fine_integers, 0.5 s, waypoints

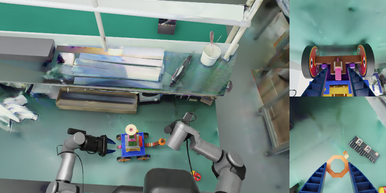R 434 -166 215, 43 -24 -87, -49 -87 0, 41. L 331 235 86, 10 -69 -72, 99 14 0, 39. Camera 57 56 1356, 45 1 -89, 6 -100 2
43388,-16571,21474,28312,-7350,7361,4110,33131,23483,8559,16234,18719,-6651,3931

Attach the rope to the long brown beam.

37191,-6102,21074,27432,-9133,7241,2938,33195,23545,8534,16242,18730,-6649,3956
